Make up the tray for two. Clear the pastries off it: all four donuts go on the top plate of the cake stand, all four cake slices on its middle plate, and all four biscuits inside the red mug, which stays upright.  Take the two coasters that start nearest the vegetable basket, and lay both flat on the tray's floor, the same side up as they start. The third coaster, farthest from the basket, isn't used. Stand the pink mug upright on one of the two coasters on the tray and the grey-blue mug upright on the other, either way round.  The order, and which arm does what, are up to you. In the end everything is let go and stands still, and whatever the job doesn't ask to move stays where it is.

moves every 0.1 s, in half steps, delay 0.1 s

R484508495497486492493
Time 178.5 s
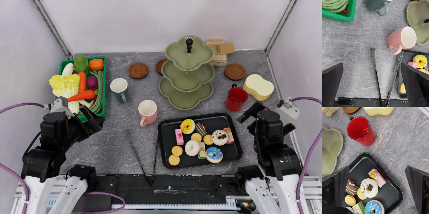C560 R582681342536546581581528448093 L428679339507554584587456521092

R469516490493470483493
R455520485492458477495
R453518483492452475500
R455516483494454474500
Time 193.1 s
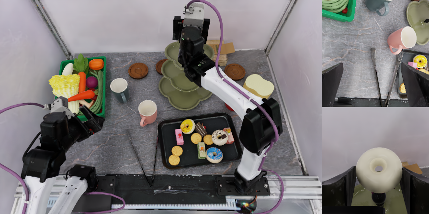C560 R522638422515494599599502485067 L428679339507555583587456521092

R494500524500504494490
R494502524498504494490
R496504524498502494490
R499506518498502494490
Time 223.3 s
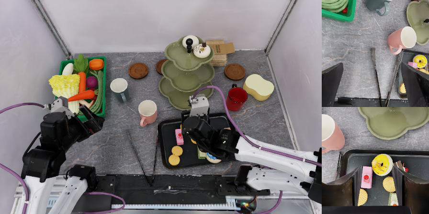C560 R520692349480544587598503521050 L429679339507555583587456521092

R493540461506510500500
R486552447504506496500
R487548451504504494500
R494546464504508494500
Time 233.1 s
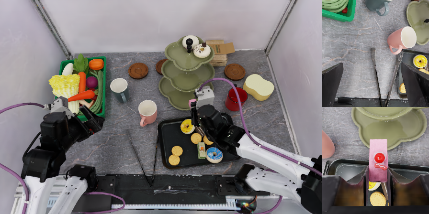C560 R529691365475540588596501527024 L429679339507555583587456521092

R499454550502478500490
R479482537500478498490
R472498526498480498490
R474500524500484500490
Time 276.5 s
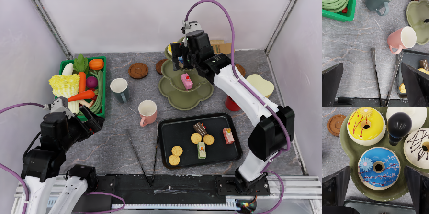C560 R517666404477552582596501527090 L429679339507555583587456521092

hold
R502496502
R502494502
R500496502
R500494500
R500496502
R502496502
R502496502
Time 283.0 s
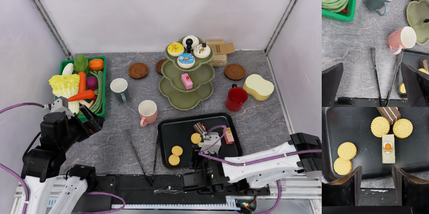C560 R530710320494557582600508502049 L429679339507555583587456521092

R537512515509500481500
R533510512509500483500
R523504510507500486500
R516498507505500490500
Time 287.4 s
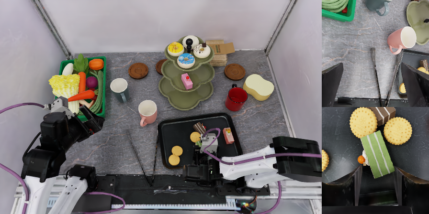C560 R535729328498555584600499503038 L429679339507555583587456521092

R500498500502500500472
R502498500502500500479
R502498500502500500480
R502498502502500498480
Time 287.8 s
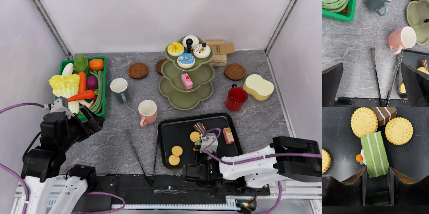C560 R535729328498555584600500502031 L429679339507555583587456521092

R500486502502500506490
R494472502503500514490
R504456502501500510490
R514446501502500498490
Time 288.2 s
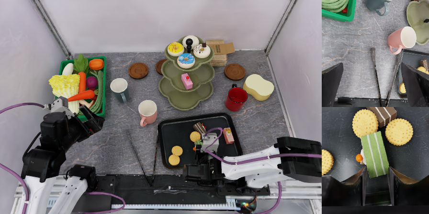C560 R534726328495554584600506502031 L429679339507555583587456521092

R508430503501500488490
R500418502499498482490
R502440502501500484490
R512470501501498484490
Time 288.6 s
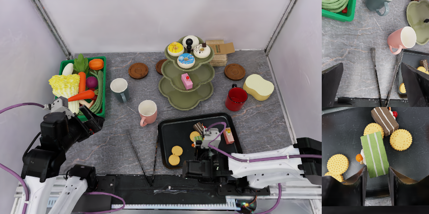C560 R531714328494554584600508502031 L429679339507555583587456521092

R522502499499498482490
R520504501501500486490
R512504501501500492490
R508504501500498494490
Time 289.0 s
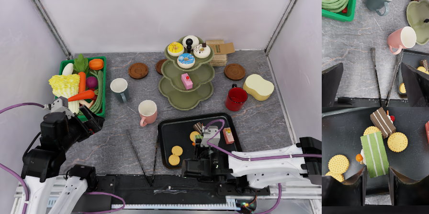C560 R533713328497555584600502502031 L429679339507555583587456521092

R504500502
hold
R502504500
hold
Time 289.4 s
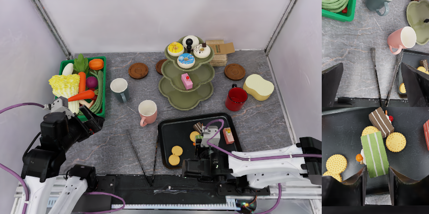C560 R534713328497555584600501503031 L429679339507555583587456521092

R497466522500482498490
R493430542500466498490
R494398564502452502490
R489382569506440504490
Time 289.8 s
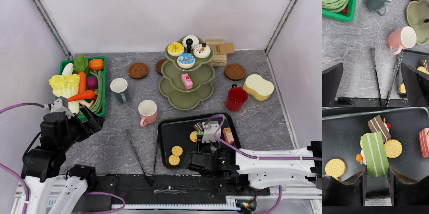C560 R536705334493554584600502507031 L429679339507555583587456521092

R490390582512434497490
R486394593518430495490
R480404593524428500490
R468406586528424506490
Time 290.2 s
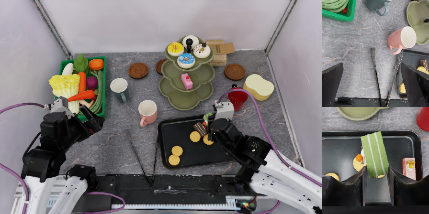C560 R546694348485553583598499519031 L429679339507555583587456521092

R457412573531422510490
R457416575529424514490
R463422580529428516490
R470422582529434518490
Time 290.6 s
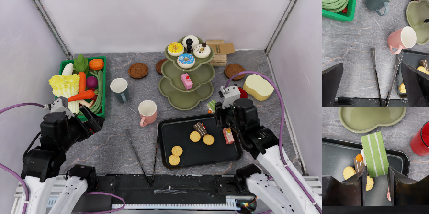C560 R550691360468552579592498538031 L429679339507555583587456521092

R476424585529442518490
R482424583529448518490
R490424586529454518490
R489428569529462516490
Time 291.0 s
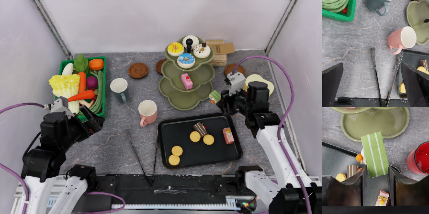C560 R554690372454551573586504551031 L429679339507555583587456521092

R480436565527466514490
R472434560527468512490
R472438564525472510490
R474444556523476510490
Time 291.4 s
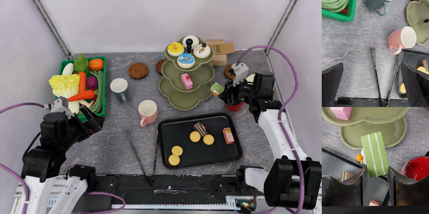C560 R555689381447548570582506558031 L429679339507555583587456521092

R471450544524480508490
R468450536524484508490
R464448534524484508490
R466450532521486509490
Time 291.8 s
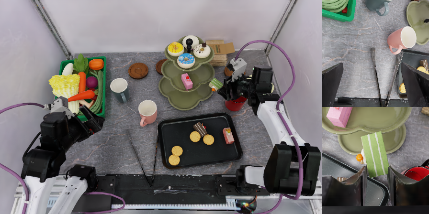C560 R554690385446548569580505559031 L429679339507555583587456521092

R464450532521486509490
R464452532519488509490
R464452532520488507490
R466450528520490507490
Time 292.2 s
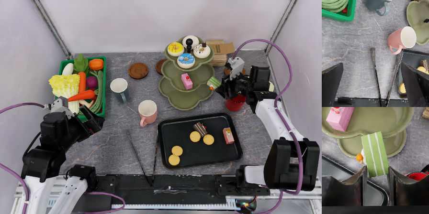C560 R552690387444547568579505561031 L429679339507555583587456521092

R472450524519492509490
R477450518517492509490
R479450519517492509490
R479452517515492509490
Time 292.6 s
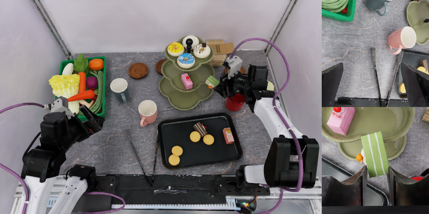C560 R551690388444547569579504561031 L429679339507555583587456521092

R479452517515492509490
R479456515515492509490
R482468507512492507490
R486484501506492504490
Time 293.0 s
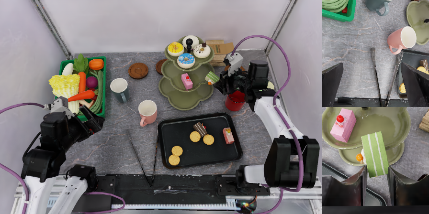C560 R550685390442541571578502562031 L429679339507555583587456521092

R492492497502494502490
R496496498
hold
R502504498
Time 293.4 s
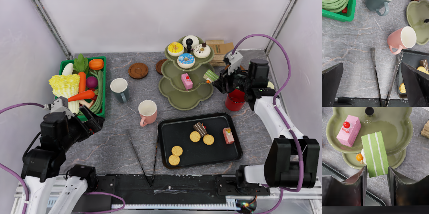C560 R548683390440539570576502565031 L429679339507555583587456521092

R502504498
R502504498
R502504498
R502504498
R502504498
R502504498
R502504498
R491508515500484500490
R482512533502468500490
R466516552502466500490
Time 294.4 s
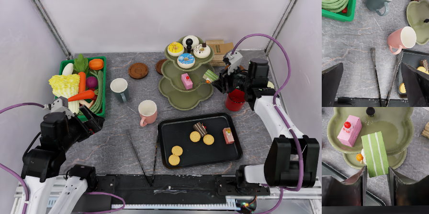C560 R547683392437539567573502568031 L429679339507555583587456521092

R460520553500472500490
R468514534500484500490
R466508524502490500490
R465508518502492500490
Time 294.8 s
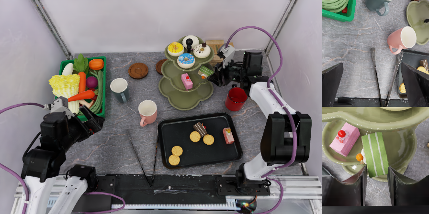C560 R543687400431540560566504575031 L429679339507555583587456521092

R466512522
R470512524
R483508521
R491506519506504500490
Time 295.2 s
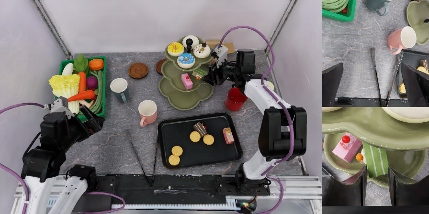C560 R538690401428541556563504578031 L429679339507555583587456521092

R497504520506504500490
R497510518504504502490
R497518516
R495520514
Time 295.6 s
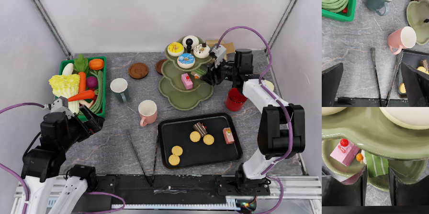C560 R537691403428540557563503578031 L429679339507555583587456521092

R495518510
R498516506
R500514502
R502516502
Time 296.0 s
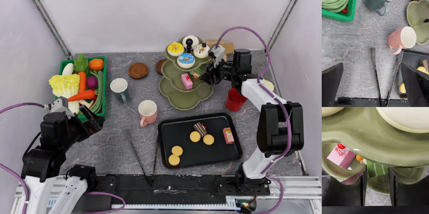C560 R536691404428539557563502578031 L429679339507555583587456521092

R502518500
R502518500
R502518498496506500490
R502520498
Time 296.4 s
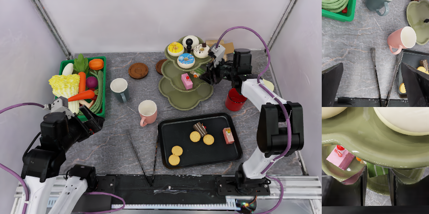C560 R536691405428538558563502577031 L429679339507555583587456521092

R502518496496504500522
R502510498498502500522
R502502500500500500519
hold
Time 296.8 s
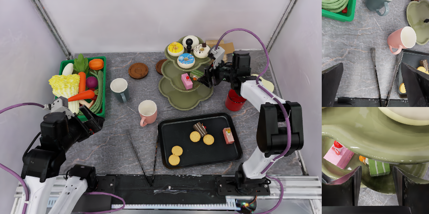C560 R536693404429539558564503576051 L429679339507555583587456521092

hold
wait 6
R511482479496496500500
R523464457492492499500
R544458441494494500500
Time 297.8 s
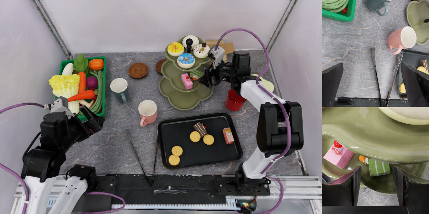C560 R537694403429541557564505577051 L429679339507555583587456521092

R561446434
R562450440506498500500
R557478430498506498500
R551506421490516495500
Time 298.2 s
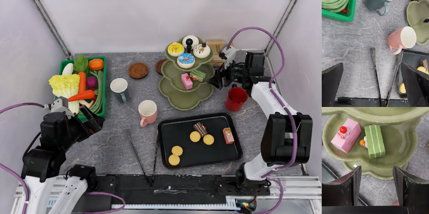C560 R548686396431540560567503575051 L429679339507555583587456521092

R543514427486518495500
R539518424486526493500
R541522425484532493500
R537532424482534493500
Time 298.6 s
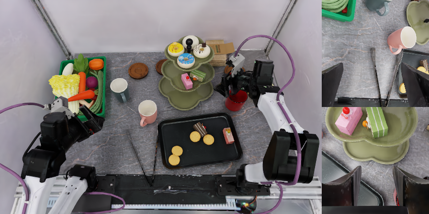C560 R553688385437545564573504568051 L429679339507555583587456521092

R537534420478538493500
R537534420478540493500
R535540420476540492500
R534542414476542492500
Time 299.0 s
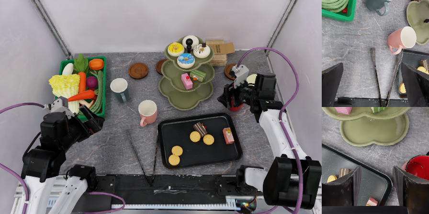C560 R556691375448550569582505557051 L429679339507555583587456521092

R536544412475544490500
R534544414474542492500
R530542410477542490489
R532542408477544490489
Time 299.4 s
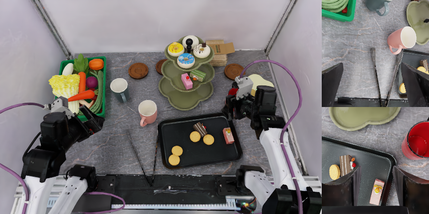C560 R561695364464557574591505541050 L429679339507555583587456521092

R527540422478536493492
R527538424480538493500
R525538428480538493500
R518540439480530493500
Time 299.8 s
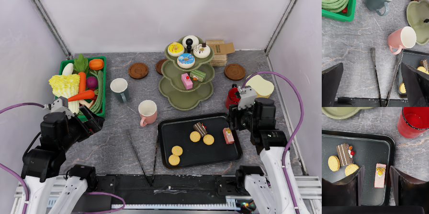C560 R563697353477561576596503526041 L429679339507555583587456521092

R520538445484526493500
R525538456486524495500
R523538457490522495500
R516536469492516497500
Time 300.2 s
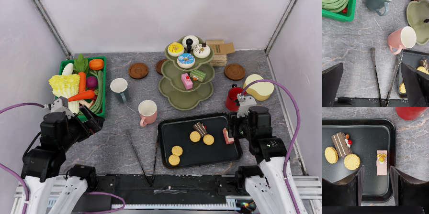C560 R564701346485565574598502517041 L429679339507555583587456521092

R511534481494510498500
R509532489494508498500
R509528493496506498500
R508522497
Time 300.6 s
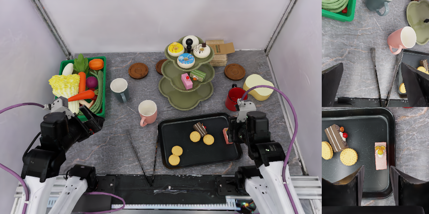C560 R565707343489568572599502514041 L429679339507555583587456521092

R506520500
R506516502
R506508506506504498500
R506500506506504498500
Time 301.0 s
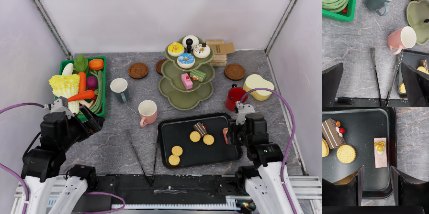C560 R565710342489570571599502514041 L429679339507555583587456521092

R505496508506504498500
R506496506506504498500
R506496506506504498500
R506496506504504498500
